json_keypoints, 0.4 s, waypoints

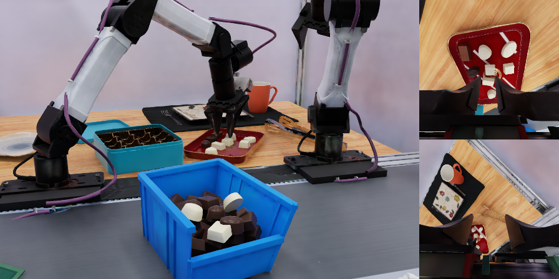R 266 -401 258, 56 -37 -74, -71 -67 -21, 84. L 221 -119 43, 24 -24 -94, -69 -72 1, 36. Camera -860 203 354, 93 -24 -29, -25 -97 0
{"right": {"points": [198.5, -356.6, 346.5, 303.3, -365.5, 268.7, 229.2, -435.7, 246.9]}, "left": {"points": [192.2, -90.3, 156.5, 201.3, -138.8, 43.5, 240.1, -98.3, 43.2]}}

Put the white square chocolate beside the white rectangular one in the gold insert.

{"right": {"points": [198.3, -356.5, 346.4, 303.3, -365.5, 268.8, 229.2, -435.7, 246.9]}, "left": {"points": [192.0, -99.8, 158.6, 203.5, -148.8, 46.0, 242.8, -107.6, 46.5]}}
